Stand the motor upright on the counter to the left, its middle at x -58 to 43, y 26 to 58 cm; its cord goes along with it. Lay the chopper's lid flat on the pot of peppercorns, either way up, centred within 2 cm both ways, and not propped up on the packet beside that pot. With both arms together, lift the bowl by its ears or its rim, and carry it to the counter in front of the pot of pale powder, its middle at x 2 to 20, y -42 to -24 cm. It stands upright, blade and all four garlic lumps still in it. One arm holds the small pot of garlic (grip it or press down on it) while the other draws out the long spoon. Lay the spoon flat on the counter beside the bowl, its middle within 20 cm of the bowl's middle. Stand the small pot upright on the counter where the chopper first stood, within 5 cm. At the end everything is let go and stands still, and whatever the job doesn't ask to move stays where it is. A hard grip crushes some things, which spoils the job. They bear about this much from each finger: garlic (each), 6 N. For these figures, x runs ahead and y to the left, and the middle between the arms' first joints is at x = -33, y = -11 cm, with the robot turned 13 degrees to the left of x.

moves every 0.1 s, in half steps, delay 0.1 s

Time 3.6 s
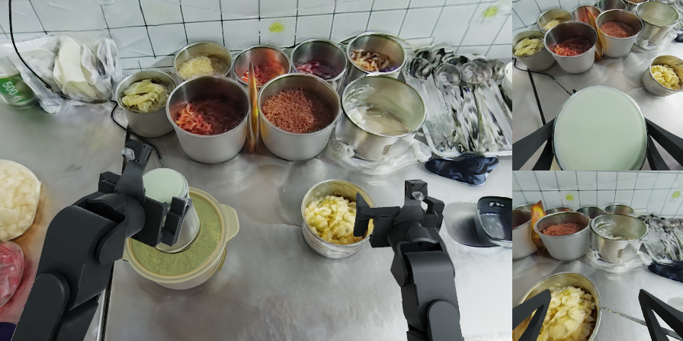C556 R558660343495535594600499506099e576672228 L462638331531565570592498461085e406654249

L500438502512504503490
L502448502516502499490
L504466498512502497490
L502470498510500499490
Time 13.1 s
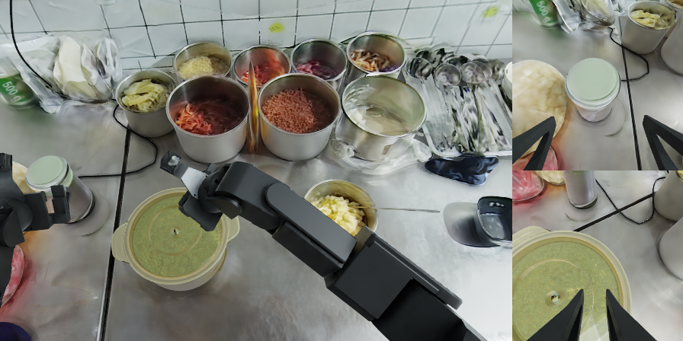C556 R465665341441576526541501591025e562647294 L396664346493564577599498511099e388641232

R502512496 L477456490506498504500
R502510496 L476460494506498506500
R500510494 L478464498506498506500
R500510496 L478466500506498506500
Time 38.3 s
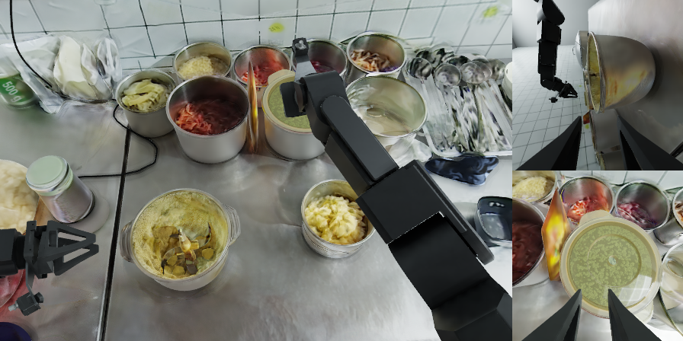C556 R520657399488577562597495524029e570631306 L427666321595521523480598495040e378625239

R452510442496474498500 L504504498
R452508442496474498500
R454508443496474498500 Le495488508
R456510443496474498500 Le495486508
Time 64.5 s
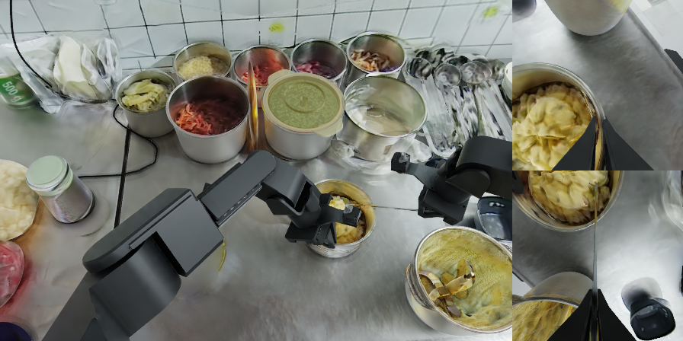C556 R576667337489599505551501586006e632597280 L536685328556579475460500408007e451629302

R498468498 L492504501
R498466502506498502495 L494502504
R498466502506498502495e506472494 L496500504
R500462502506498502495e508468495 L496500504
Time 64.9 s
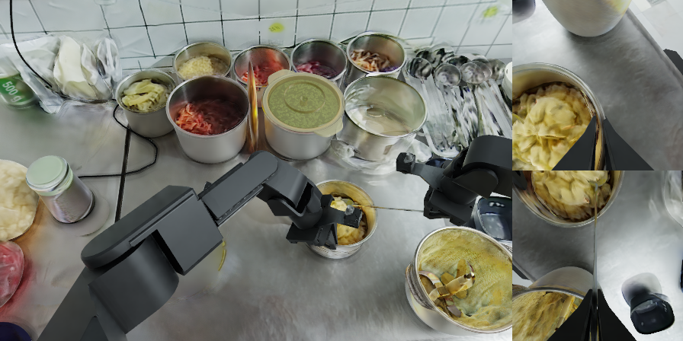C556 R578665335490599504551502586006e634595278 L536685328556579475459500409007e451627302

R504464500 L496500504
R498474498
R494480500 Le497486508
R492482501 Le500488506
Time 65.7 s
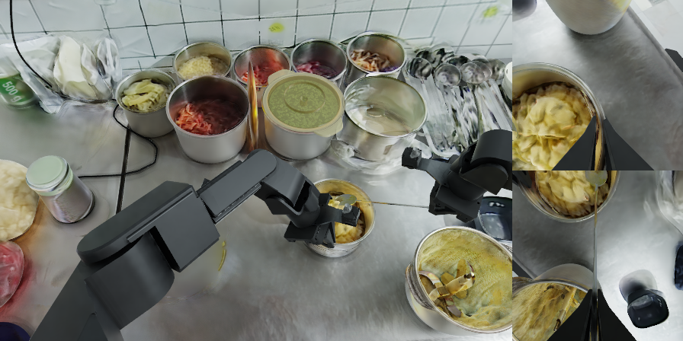C556 R579661336489599506551500586006e635592278 L535685329556579476460500408007e450625303

R498494500 L504500498
R498496500 L504498498
L504500498
hold
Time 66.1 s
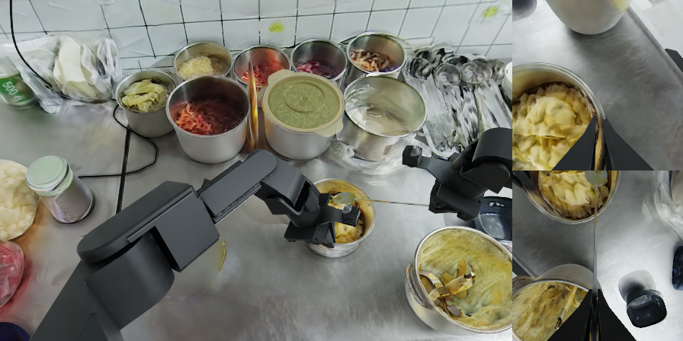C556 R578660336489599506550500586006e635591277 L535685329556579476460500408007e450625303

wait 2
R504476498
R508454497
R512434499
R508428499
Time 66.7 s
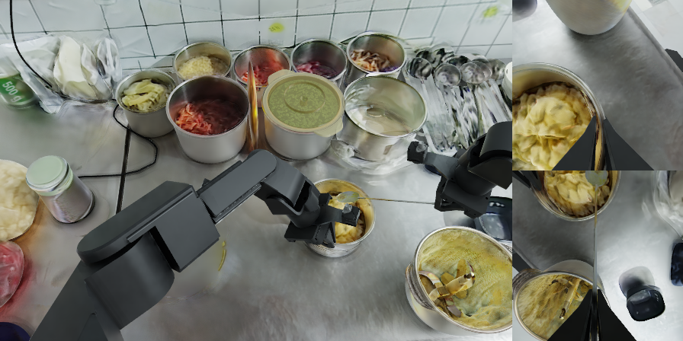C556 R579655334489599505551501586006e636589276 L536685329556579476460500408007e450625303

R499432490506506502495
R489440481508510503495
R471468462512516505495e514476471
R453490453516522507495e512484475
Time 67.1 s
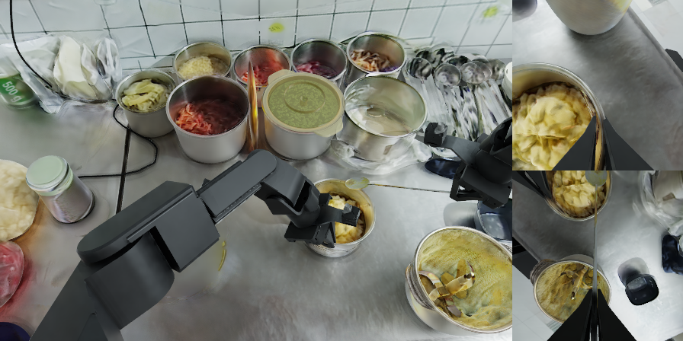C556 R579643332488599510558499582006e639584271 L536685329556579476460500408007e450625303

R446508436514518505495 L488482497e480488505
R442516436514518507495 L476464494e462484503
R443526430510518507495 L448462492504500500494
R443528428508518507495 L434464499
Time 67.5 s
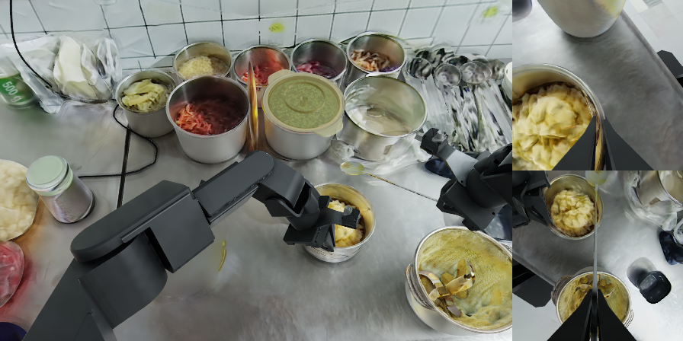C556 R571641325487596526574492567006e640583268 L534682326555579474460498408007e446624303

R441532432510520507495 L426474493504494498494
R436536435511520509495 L433482489502490496494
R433548433509518511495 L435486481500490494494
R440554436509520511495 L437484479500490494494
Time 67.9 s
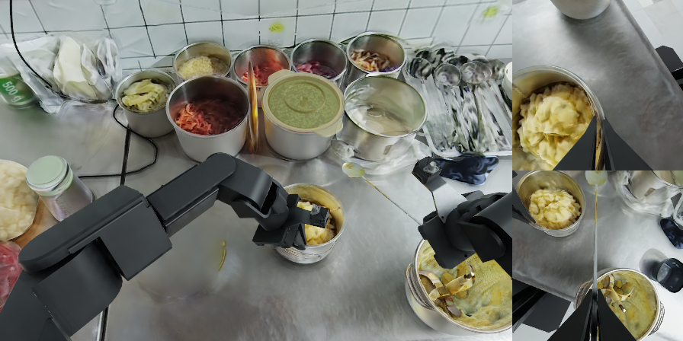C556 R564645316491591540587488547006e637590273 L519680325555580478465499406006e431624299

R446564442507520511495 L435484485502490496494
R450572444505520510495 L433482487502488496494
R459578453505520508495 L433484487502488496494
R465584455504520506495e430612527 L433484485502488494494
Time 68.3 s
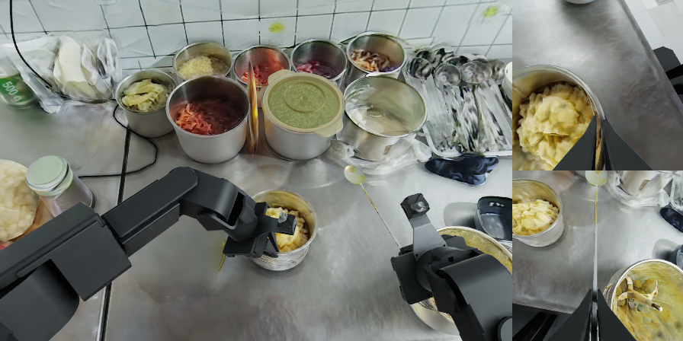C556 R556654309494584554596490527006e627607283 L506680321557580482472498404006e417626292

R474586466506522506495e452638470 L433484485502488494494
R486602473504528504495 L433482487502488496494
R495598482508532503495 L433484487502488496494
R489592485508532503495 L433484487504488496494e442502444
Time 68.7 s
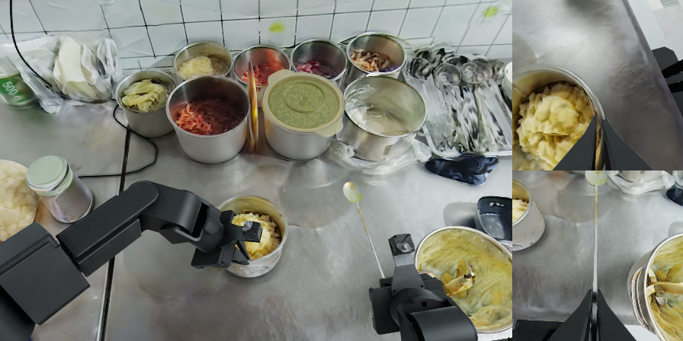C556 R551667303497579561599495512006e617630279 L492680318559580487480498402006e404625283

R489586483510532505495e462618393 L431484487504488498494e444500440
R489592479508532505495e456608385 L431484489504488498494
R494590477504526502495 L431486489504488498494
R495584482502520502495 L432488493504488498494
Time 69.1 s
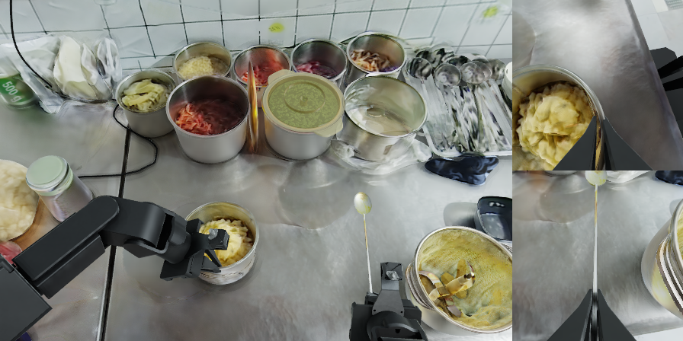C556 R548681301506573568600500492006e611650261 L479680314560580491488498401006e395625274

R501552490502512498495e479540428 L456486497504492498494
R501544490498508500495e484536417 L468494500504496498494
R503554486496506500495 L474498498
R507550488496506498495 L468502498502496498494
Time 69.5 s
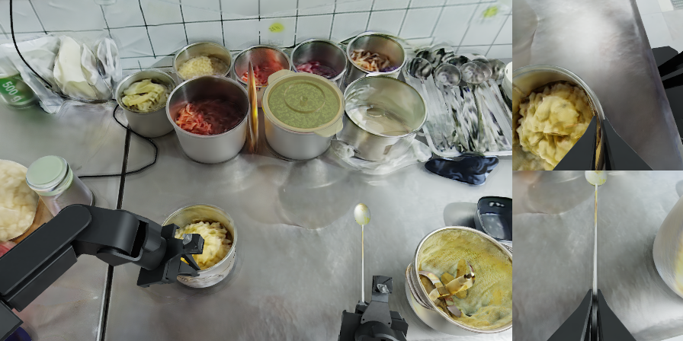C556 R547690301509571570599502486006e607657249 L471680313561579494492499400006e389623267

R505542490496504498495 L466504500
R503532492e482522437 L470504500
R501532486494502498495e481522432 L478508500
R507536480494508500495 L482512503
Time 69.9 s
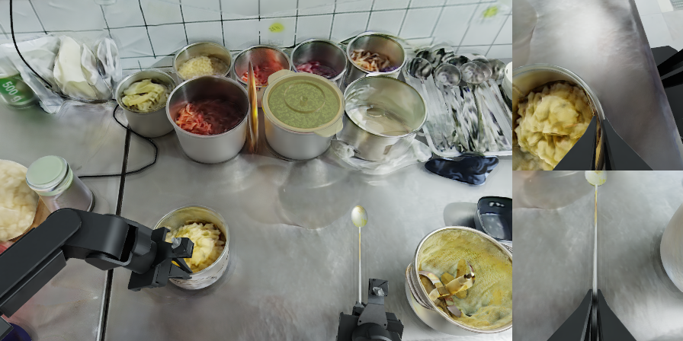C556 R547694302509571570599501486006e606659241 L467681312561579495492500400006e387623265

R505534488496504498495 L482516501
R505532490 L480518501
R501534488494502498495 L478522500498494502494
R501530484494502498495e487510463 L478522500498494502494
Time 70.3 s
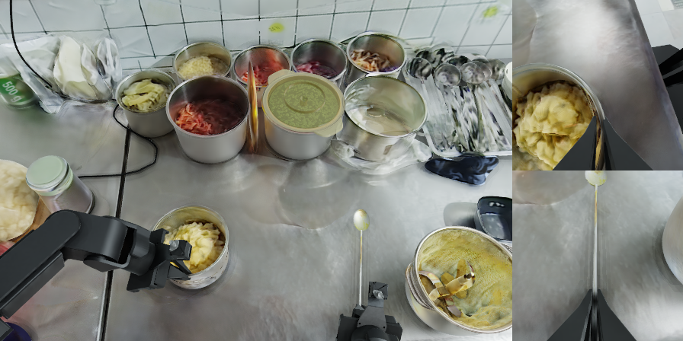C556 R548697301510571570599502485006e604661236 L467682312562578496491502400006e387623264

R501522486e486510467 L480518501496494504494
R505520482494504498495 L480516501496494504494
R503518486 L482514501496494504494
R505514490 L482514501498496504494
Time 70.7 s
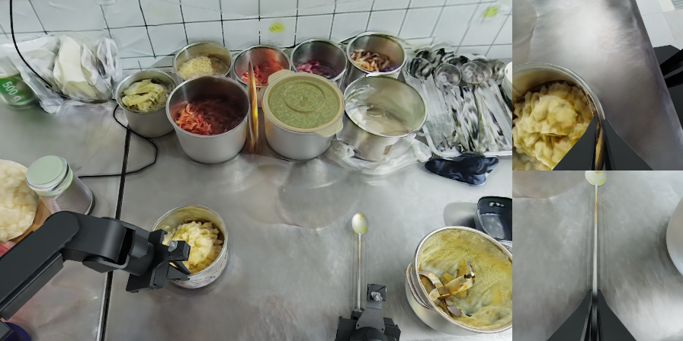C556 R547698301509572569599502485006e603662233 L466682312562578496492502400006e387624264

R503516490 L482514501498496504494
R501512490 L484514501498496504494
R501508492 L484514501498496504494
L484514501498496504494
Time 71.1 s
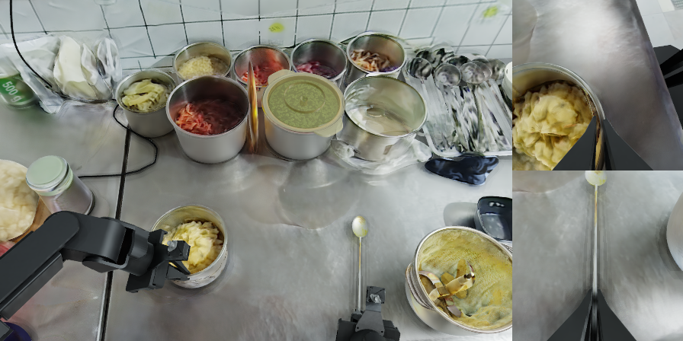C556 R548700300511572568599500485006e603662232 L466683312562578496492502400007e387624263

L486512499
L488510497
L488508499
L490506499
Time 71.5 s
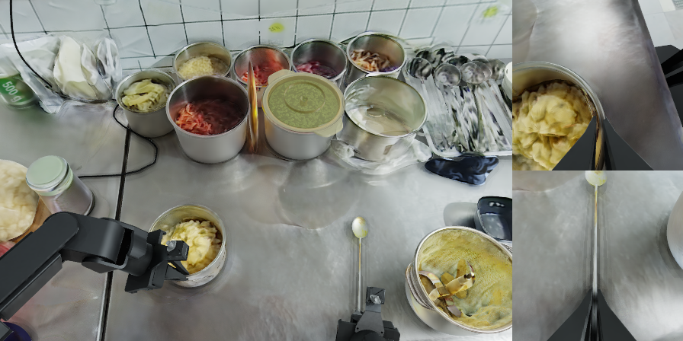C556 R548700300511573568599500485006e602662232 L465683312562578496493501400007e387624263

L492504499
L496502500
L498502498
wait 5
L498502498
hold
hold
R500500500500500500521 L498502498500500500530
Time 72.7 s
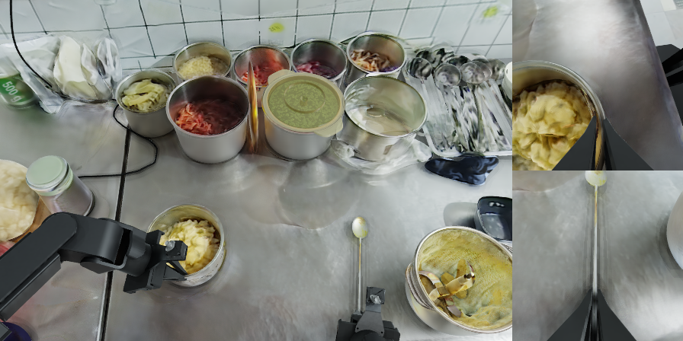C556 R548700300511573568599500484006e602662232 L465684312562579497493501400007e387624263

R500500500500500500521 L498502498500500500530
R500500500500500500517 L500500498500500500524
L510488505502502498505
L512486505
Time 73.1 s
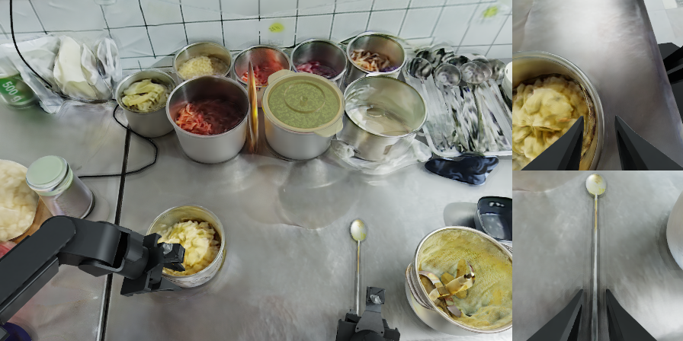C556 R548700300511573568599500484025e602662232 L463686311560580496494500400035e386624262

L512488503
L510490503
R498484498 L508474503
R498468498 L506458502
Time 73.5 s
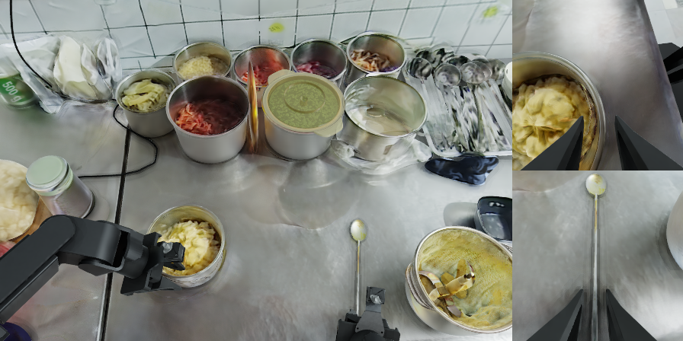C556 R548700299512573568599499484025e602662232 L463685311561579496495499400035e386623262

R490450501 L498444502
R489434507506496504500e502500506 L486442501
R491426515508496505500e500500500 L478444498
R497430508506502504500 L478444496
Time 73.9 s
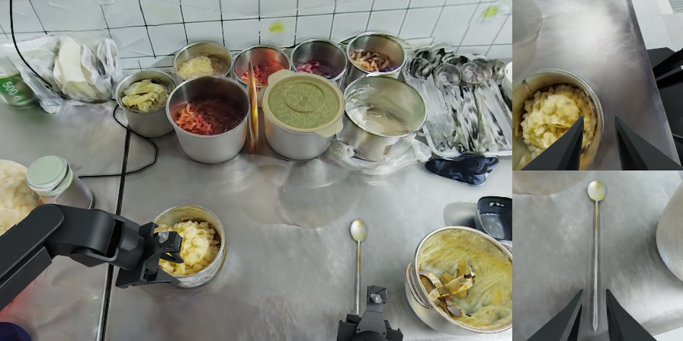C556 R548693298512573567599498484025e602662233 L463675312562579496494499400035e384619263

R488444499502500506500 L478452494
R488450503504498506500 L478460494
R491464507506498504500e492504493 L486480495
R493478508e495504492 L494492498
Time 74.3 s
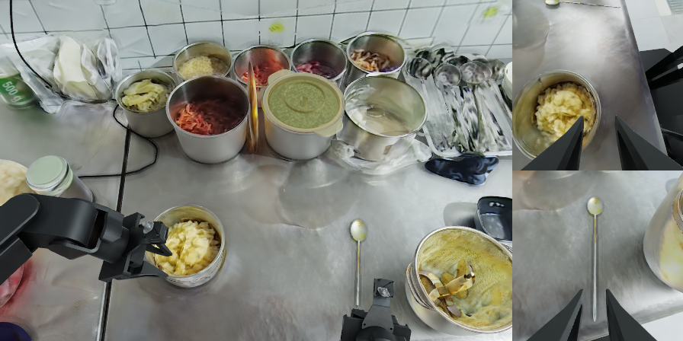C556 R547685298512573567599498484025e602662233 L460666311561579496494500400035e381613262

R496486504 L498500498
R498490498
R498490500
R498490500
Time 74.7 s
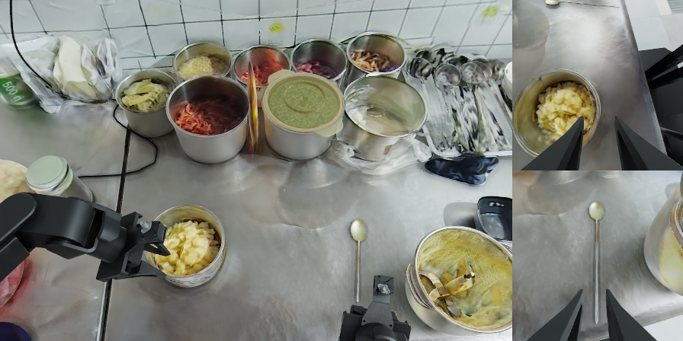C556 R547684299512573568599499484025e601663232 L459666311561579496494500400035e380612261

R500492500
R500496500
hold
hold
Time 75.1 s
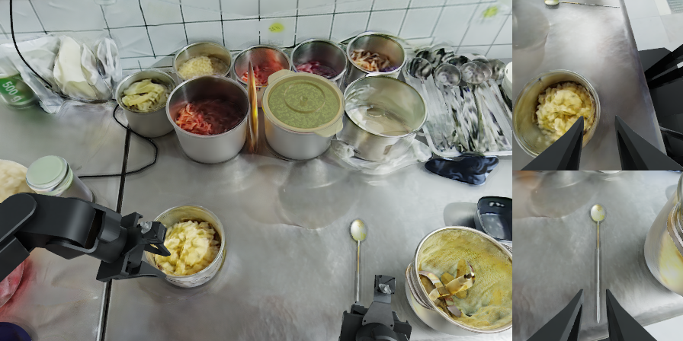C556 R547683299511572568599500484025e601663232 L459666311561579496494500400035e380612261

hold
hold
hold
hold
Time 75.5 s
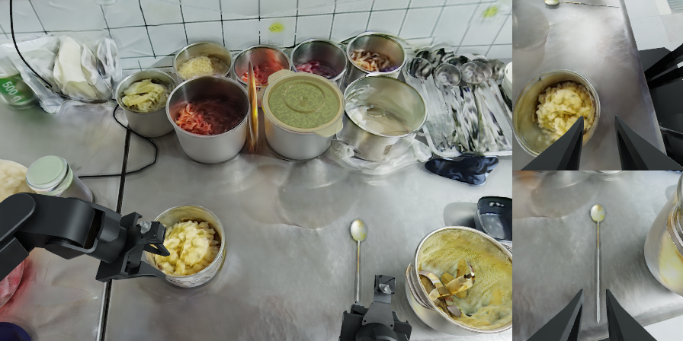C556 R547683299511572568599500484025e601663232 L459666311561579496494500400035e380612261

hold
hold
hold
hold
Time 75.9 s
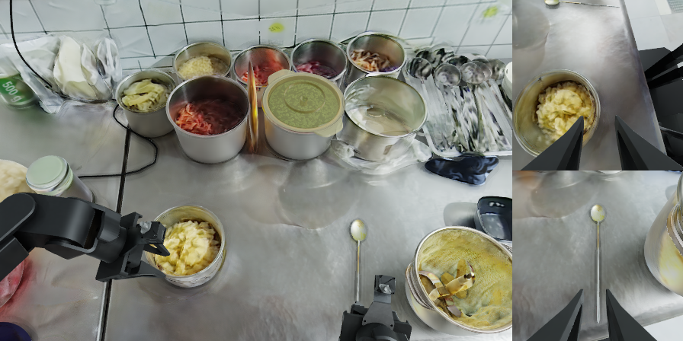C556 R547683299511572568599500484025e601663232 L459666311561579496494500400035e380612261

hold
hold
hold
hold
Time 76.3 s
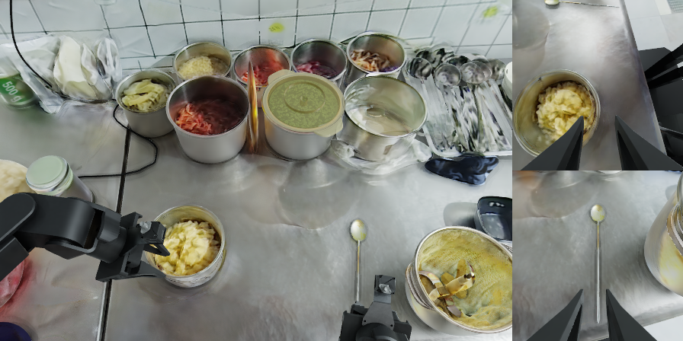C556 R547683299511572568599500484025e601663232 L459666311561579496494500400035e380612261

done
